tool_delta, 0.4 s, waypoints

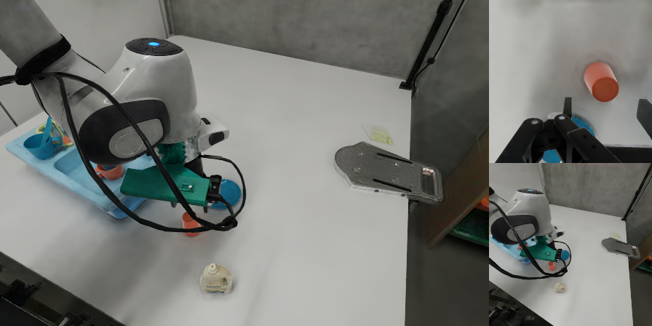R -112 481 348, -1 100 1, -99 -1 17, 67. Camera 568, 1 71 70, 100 -1 0

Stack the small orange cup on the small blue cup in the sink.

R507506550501501503499
